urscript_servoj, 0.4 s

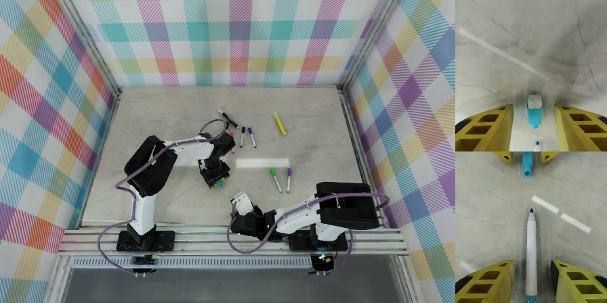R joints 87 88 24 5 34 43, 113 -32 14, 59 38 -71, 55 -83 2, 33. L joints -43 114 72 -51 10 -76, 227 52 13, -16 -10 -98, 55 -83 -1, 37. Camera -169 1 952, 50 1 -87, 0 -100 -1
servoj([1.5133, 1.5431, 0.4147, 0.0896, 0.5993, 0.7554]) # right
rq_move(164) # right
servoj([-0.7461, 1.9857, 1.2602, -0.8877, 0.1765, -1.3334]) # left
rq_move(154) # left

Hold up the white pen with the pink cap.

servoj([1.3511, 1.4055, 0.5877, -0.1758, 0.5522, 0.6712]) # right
rq_move(191) # right
servoj([-0.7148, 1.8817, 1.3177, -1.0515, 0.1756, -1.3005]) # left
rq_move(136) # left
